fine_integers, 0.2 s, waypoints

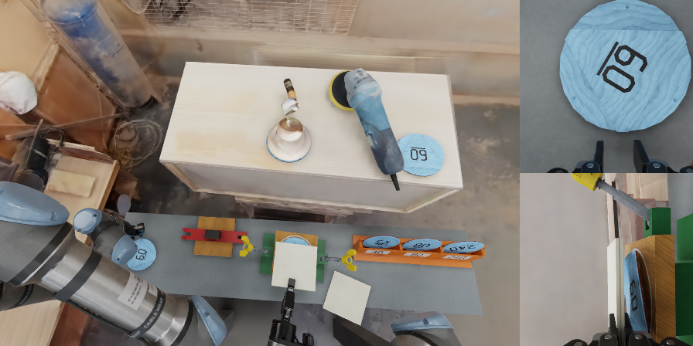R 234 12 819, 98 -17 -8, -8 2 -100, 7. L 368 619 693, 0 -1 -100, -38 93 0, 30. Camera 252 84 1770, 35 5 -94, 6 -100 -3
23371,1236,81859,-11715,13986,-12904,708,36812,61899,69322,6005,-30782,78,2955

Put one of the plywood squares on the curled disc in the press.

23454,1142,81688,-11708,13983,-12907,0,36792,61884,69297,6014,-30773,83,3019
